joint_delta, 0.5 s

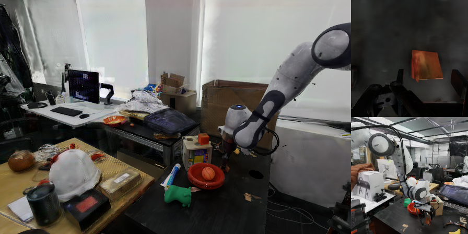R joints -17 66 4 -90 -25 163 -13, 655 -135 42, 10 -10 -99, -33 94 -13, 70. Camera 244 584 604, 71 -61 -35, -65 -76 1

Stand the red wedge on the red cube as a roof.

R501530498527504511506501
